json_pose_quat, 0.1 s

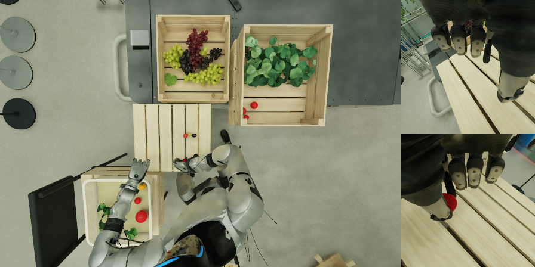R 115 31 170, -1 -12 -99, 5 99 -12, 23, tips -21 73 140, -22 113 143, -20 81 88, -31 82 80, -48 89 77. L 212 188 253, -7 10 -99, 58 -80 -12, 55, tips 3 59 144, 2 130 144, 11 84 89, 24 88 82, 39 94 78. Camera 252 -172 987, -8 6 -99, -56 -83 0
{"right": {"position": [0.115, 0.031, 0.170], "rotation": [0.004, -0.024, -0.998, 0.059], "gripper": 0.023, "thumb": [-0.021, 0.073, 0.140], "index": [-0.022, 0.113, 0.143], "middle": [-0.020, 0.081, 0.088], "ring": [-0.031, 0.082, 0.080], "little": [-0.048, 0.089, 0.077]}, "left": {"position": [0.212, 0.188, 0.253], "rotation": [0.057, -0.949, -0.309, 0.018], "gripper": 0.055, "thumb": [0.003, 0.059, 0.144], "index": [0.002, 0.130, 0.144], "middle": [0.011, 0.084, 0.089], "ring": [0.024, 0.088, 0.082], "little": [0.039, 0.094, 0.078]}}

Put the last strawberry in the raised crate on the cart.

{"right": {"position": [0.117, 0.032, 0.171], "rotation": [0.002, -0.024, -0.998, 0.055], "gripper": 0.000}, "left": {"position": [0.213, 0.188, 0.253], "rotation": [0.058, -0.949, -0.309, 0.017], "gripper": 0.057, "index": [0.002, 0.129, 0.144]}}
